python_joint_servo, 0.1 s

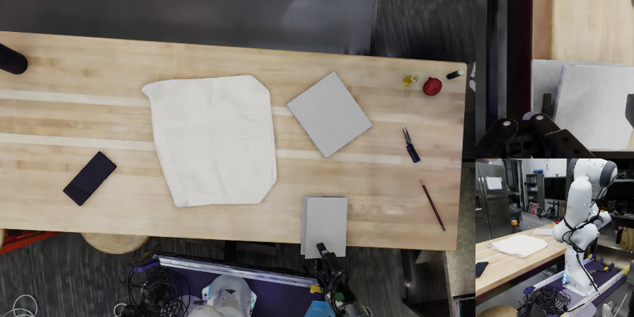R joints -39 -24 -39 -166 43 128 -29, 215 -239 47, 65 33 -68, 71 6 70, 65. Camera 456 54 939, 0 -3 -100, 12 -99 3
arm.servo_j([-0.680, -0.411, -0.688, -2.898, 0.744, 2.234, -0.500])
arm.gripper.move(0.065)

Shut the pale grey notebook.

arm.servo_j([-0.722, -0.456, -0.721, -2.907, 0.657, 2.226, -0.631])
